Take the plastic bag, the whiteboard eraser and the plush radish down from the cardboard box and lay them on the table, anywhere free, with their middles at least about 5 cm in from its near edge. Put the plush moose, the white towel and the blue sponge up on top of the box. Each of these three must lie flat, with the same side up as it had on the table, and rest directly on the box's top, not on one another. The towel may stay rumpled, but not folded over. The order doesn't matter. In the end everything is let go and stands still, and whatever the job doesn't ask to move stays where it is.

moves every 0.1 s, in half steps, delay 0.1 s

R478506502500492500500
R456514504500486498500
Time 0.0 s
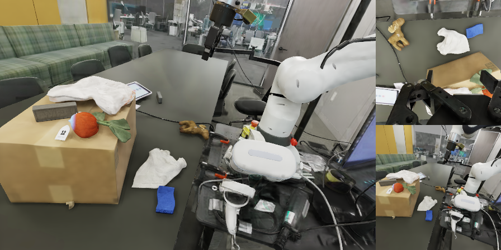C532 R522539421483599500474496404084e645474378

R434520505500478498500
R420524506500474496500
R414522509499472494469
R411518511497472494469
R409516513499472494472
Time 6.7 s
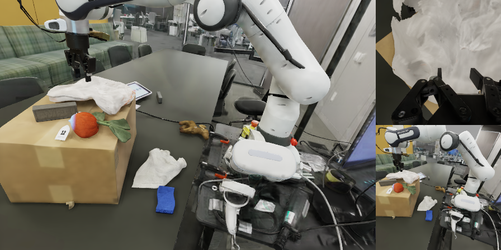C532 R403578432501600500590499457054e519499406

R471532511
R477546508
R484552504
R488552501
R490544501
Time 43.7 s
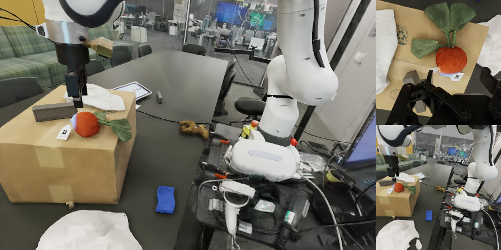C532 R430576375503600499530498405084e541470387

R499518488503512506500
R497516490503512506500
R495512494503510506500
R494508499503508506500
R492506501503506506500
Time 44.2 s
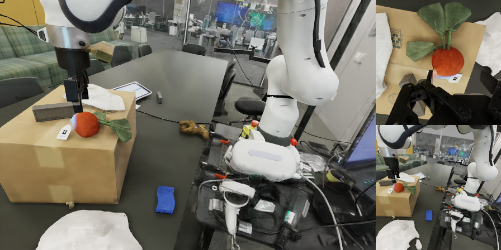C532 R431578374503600499527498404084e541470386

R492504503503506506500
R494504501503504506500
hold
hold
hold
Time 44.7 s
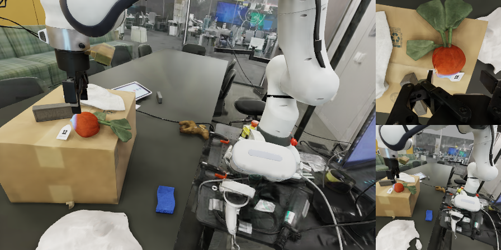C532 R430579373500600500524500403084e541470386

R502496504
R500496504
R500498502
hold
hold
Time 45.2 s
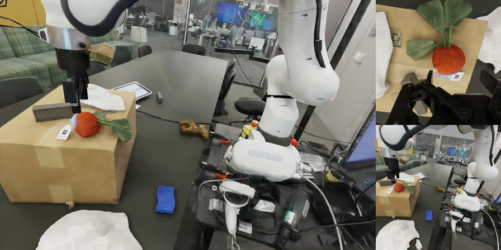C532 R430578374500600500524500403084e542470386

hold
R496522502
R492542503
R492562503
R490572503
R488562503
R488556501
R488546501
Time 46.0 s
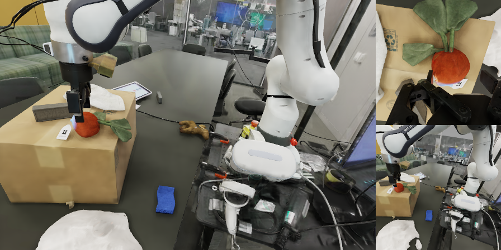C532 R430587374500600500524500403084e540472385

R490542501
R490536501
R490534501
R492532501
R492532501
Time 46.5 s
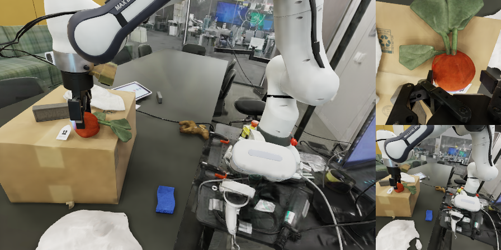C532 R430592374500600500524500403084e537473385

R492534501
R492530501
R492524501
R490518501
R490514499500498500460
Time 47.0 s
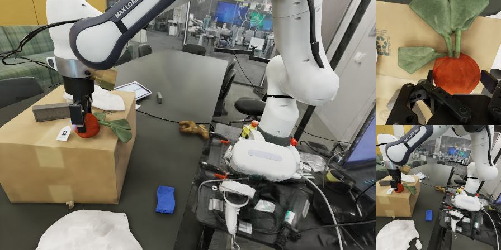C532 R431595374500600500524500403084e536474385

R490514499500498500460
R490512499500498500460
R490512501500498498460
R490512501500498498460
R490512501500498498460
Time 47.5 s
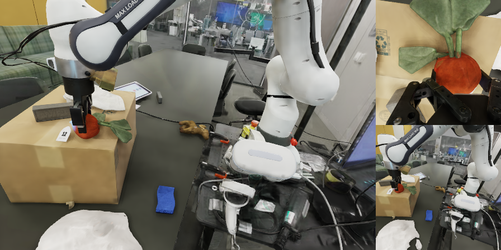C532 R430595374500600501524501403072e536474385

R492510501
R494508501
R496506500
R498506500
R498506500
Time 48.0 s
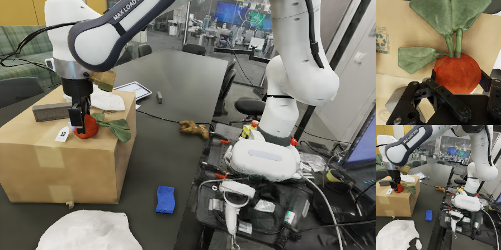C532 R429596374500600501525501403072e536475385

R500506500
R500506500
R500506500
R500506500
R500506500
R500506500
R500506500
R500474500
R500442502
R521414506
R543392512
R570394517
R591406521498498498490
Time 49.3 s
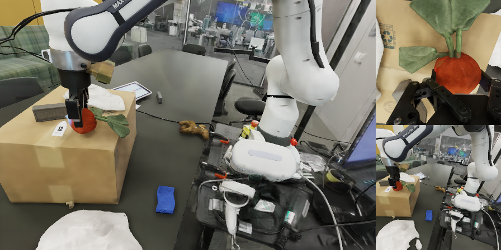C532 R429589374499600501525501403072e538473385

R609430523498490496490
R617448524500482496490
R619462526500478496490
R617470524500476498490
R613478525498474500490
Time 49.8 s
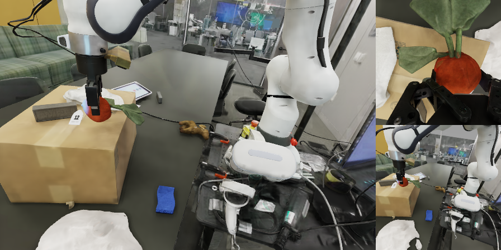C532 R443580379501600501533501406072e551464388

R609482525498474502490
R605488528498474502490
R603490528498474502490
R602496530498474502490
R600500530498474502490
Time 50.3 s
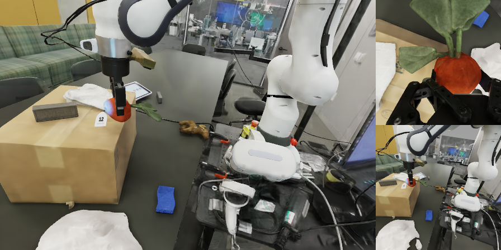C532 R456581383502600501546500411072e560459390

R596508533498474504490
R592512535498474504490
R586520536498474504490
R582524538498474502490
R574530539498476502490
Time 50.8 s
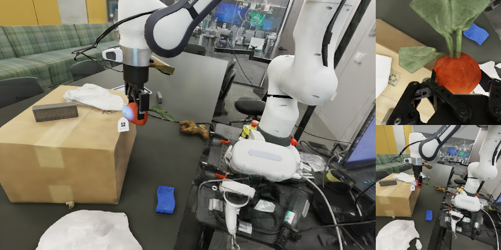C532 R470587389502600501561500421072e568456392

R568536541498476502490
R560540540498476504490
R554544541498474504490
R548548539498474502490
R544552540498476502490
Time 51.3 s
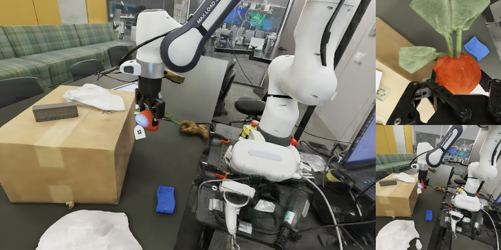C532 R479597395501600501573500432072e568456393

R536558539498476502490
R532562539498476502490
R530564537498476500490
R528566537498478500490
R524566536498478500490
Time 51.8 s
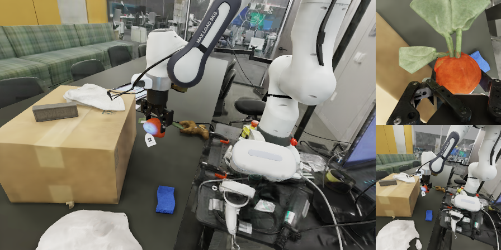C532 R483607401501600501582500443072e563458394

R522566534496478500490
R520568534496478500490
R519568532496478502490
R517568530498478502490
R515568529498478502490
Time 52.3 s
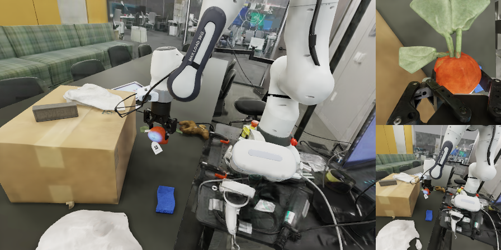C532 R487620408501600501590500457072e552463396

R515570527498480500490
R511570525498480500490
R507570525498480500490
R503572526498478502490
R499574526498478502490
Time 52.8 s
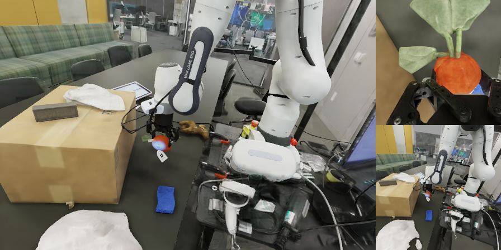C532 R490634412501600501596499471072e541471401

R498576524498476502490
R498576522498476502490
R496576520498476502490
R496554517500484502490
R493548513500486500490
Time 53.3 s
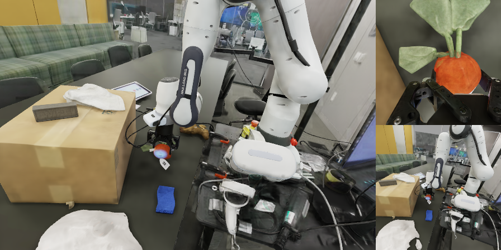C532 R491650415501600500599499486072e530482406

R493542511500488502490
R493532511500488502490
R497530512500492502490
R499526512
R499520512
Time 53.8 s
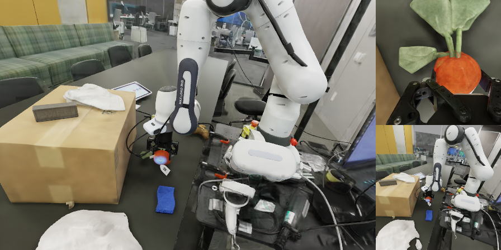C532 R491657414501600499600499492072e525489408

R497512512
R497508512
R499508514
R499510514
R501512514
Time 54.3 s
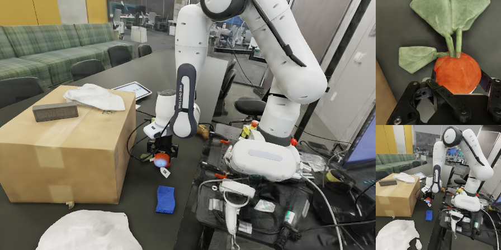C532 R492660414501600499600499492072e523492409

R501512512
R501510512
R501508512
R501506512502500500514
R501506512502500500512
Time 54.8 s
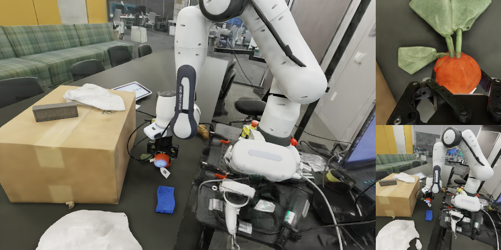C532 R492661414500600499600500492072e523493409

R501506512502500500512
R501506512502500500507
R499502514
R499496512
R499492508
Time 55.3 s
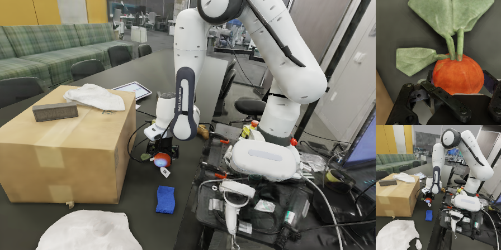C532 R492663415501600499600499492084e522495409

R498492504
R500492500
R500492498
R500492498
R500492498
R500492498
R502492498
R502494498
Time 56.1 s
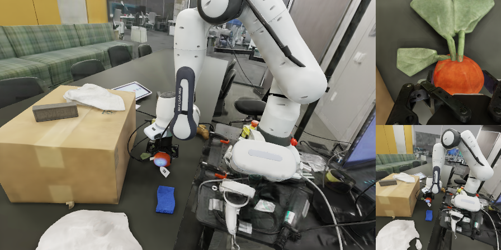C532 R491662416500600500600500492084e522495409

R506496497
R506498497
R508498497
R506498499
R504500500
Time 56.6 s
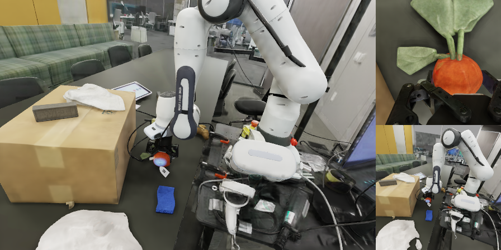C532 R491662415500600500600500493084e523494409

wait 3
R500468500
R500434500
R503404494500498498500
R505382485500496496500
R513386465500494496500
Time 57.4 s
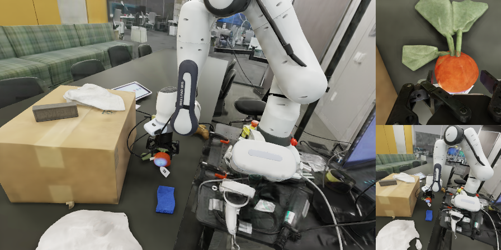C532 R491653415501600500600499494084e527487407

R517400444499494494500
R521428426499494494500
R522450417497494494500
R520474418498494496500
R518488422498496496500
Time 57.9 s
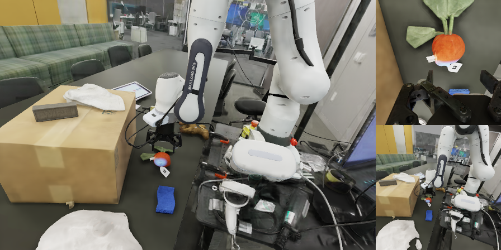C532 R494640404503600500600497500084e536474400

R515502426500496496500
R513510426500496496500
R511516427500496496500
R511522431500496496500
R509532433499496494500
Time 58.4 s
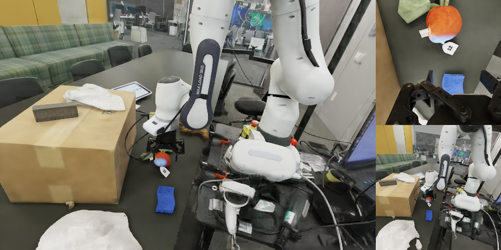C532 R497640392505600500600495505084e537473394

R510540435499496494500
R508548435499496494500
R503552433
R495544450
R491546455500500498500
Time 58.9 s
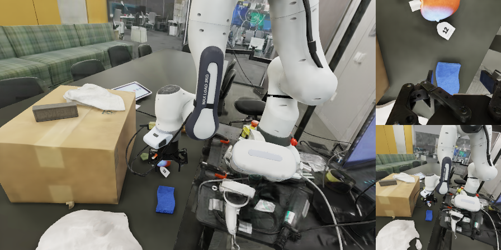C532 R501644381509600501599491509084e535475387

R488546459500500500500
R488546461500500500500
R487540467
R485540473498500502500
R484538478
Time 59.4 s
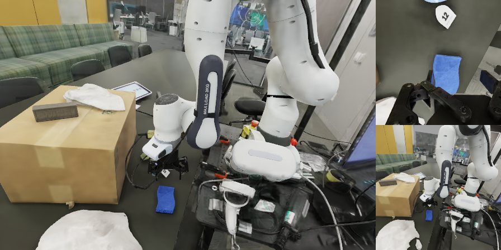C532 R503648375511599502599489511084e532479383

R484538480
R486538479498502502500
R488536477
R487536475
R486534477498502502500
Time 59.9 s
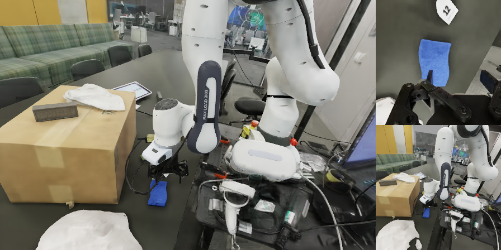C532 R503651373512599502598488513084e530482381

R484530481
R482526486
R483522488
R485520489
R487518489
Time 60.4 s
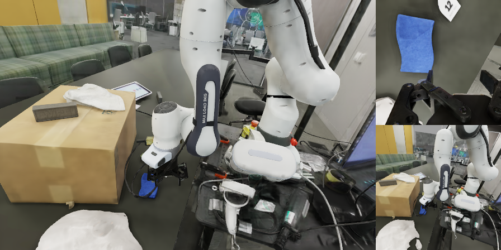C532 R503653372511599502599488513084e529483380

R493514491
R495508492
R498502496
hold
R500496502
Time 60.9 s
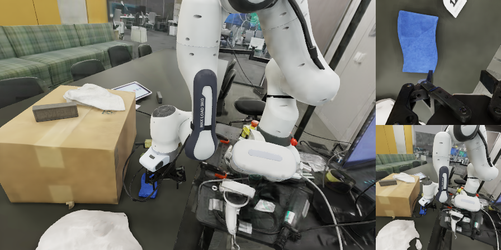C532 R501655370511599501599489512084e527486380

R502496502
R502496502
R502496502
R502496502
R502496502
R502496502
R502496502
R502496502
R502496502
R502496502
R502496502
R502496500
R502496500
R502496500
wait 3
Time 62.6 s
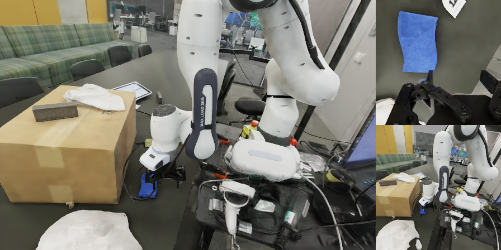C532 R502655371511599501599489511084e527485380

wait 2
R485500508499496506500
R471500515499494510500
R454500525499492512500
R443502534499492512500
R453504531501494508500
